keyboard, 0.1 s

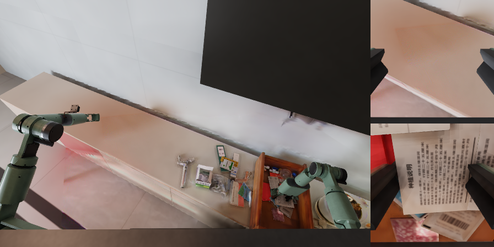R 519 962 317, 0 100 0, 99 0 -16, 58. L -441 609 565, 2 69 72, 100 -2 0, 75. Base. Camera 1000, 1 75 66, 100 -1 0

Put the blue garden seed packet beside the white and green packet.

R> d2 r1 s1 x1
